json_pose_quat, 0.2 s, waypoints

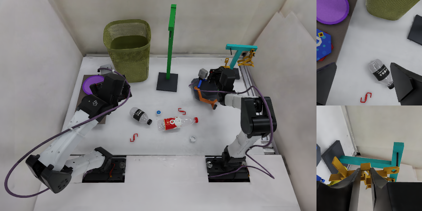R 495 -318 163, 97 3 -25, 25 -10 96, 17. L 271 236 263, 83 18 -53, 29 -95 12, 90. Camera -190 44 943, 50 -1 -87, -1 -100 0
{"right": {"position": [0.495, -0.318, 0.163], "rotation": [0.402, 0.579, 0.537, 0.464], "gripper": 0.017}, "left": {"position": [0.271, 0.236, 0.263], "rotation": [0.018, -0.861, -0.157, -0.483], "gripper": 0.090}}

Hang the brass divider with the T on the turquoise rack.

{"right": {"position": [0.514, -0.332, 0.189], "rotation": [0.465, 0.533, 0.473, 0.526], "gripper": 0.000}}
